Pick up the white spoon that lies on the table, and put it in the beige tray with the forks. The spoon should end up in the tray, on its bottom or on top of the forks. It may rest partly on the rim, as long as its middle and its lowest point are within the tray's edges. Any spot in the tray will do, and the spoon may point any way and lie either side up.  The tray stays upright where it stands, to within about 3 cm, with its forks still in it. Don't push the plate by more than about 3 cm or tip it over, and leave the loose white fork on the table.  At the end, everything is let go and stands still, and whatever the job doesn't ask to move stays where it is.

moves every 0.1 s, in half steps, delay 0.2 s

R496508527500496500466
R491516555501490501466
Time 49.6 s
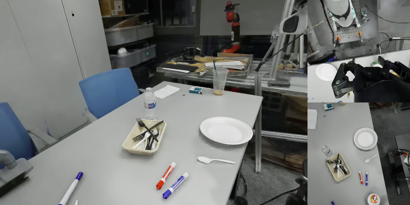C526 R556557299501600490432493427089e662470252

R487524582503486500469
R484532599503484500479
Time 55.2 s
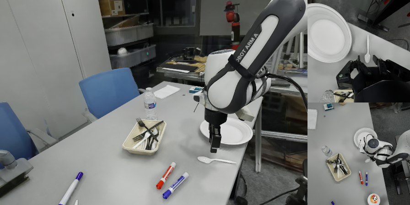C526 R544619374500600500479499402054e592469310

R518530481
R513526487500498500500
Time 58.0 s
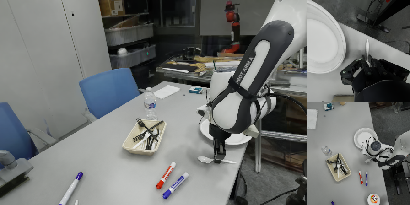C526 R547630371500600500480500402022e588474315

R500500500500500500490
R500500500500500500490
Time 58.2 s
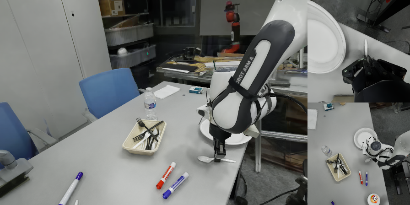C526 R547630370500600500480500402010e588474315

R500500500500500500490
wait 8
R497478503
R494456503
R480424509501488499490
R470400513500476494490
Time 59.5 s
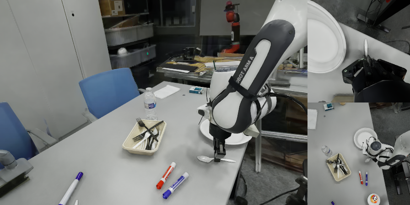C526 R547630371500600500480500402010e588474315

R452396523501462490490
R438400532503454489490
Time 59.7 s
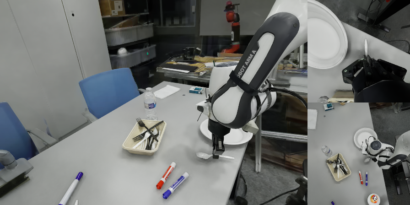C526 R546626371499600500480500402010e589472313

R430420540504452487490
R427442546504454487490
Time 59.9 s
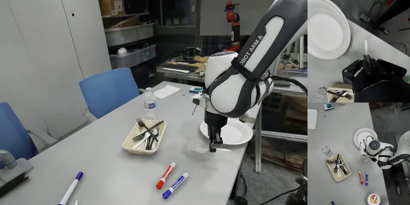C526 R541617372499600501491501400010e593468309

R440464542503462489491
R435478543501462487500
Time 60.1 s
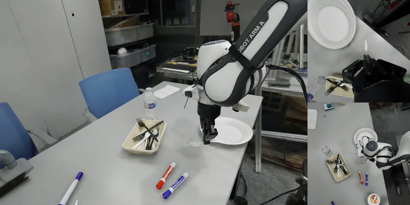C526 R536610375500600502503502400005e594467307

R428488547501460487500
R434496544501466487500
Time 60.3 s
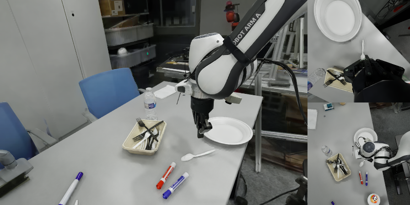C526 R531605377501600503513503401000e593467307

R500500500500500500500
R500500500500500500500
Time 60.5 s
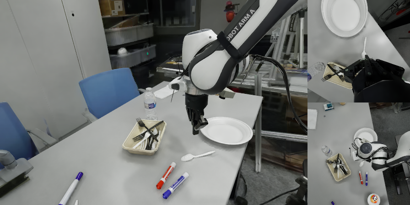C526 R527603379502600504523503403000e592468307

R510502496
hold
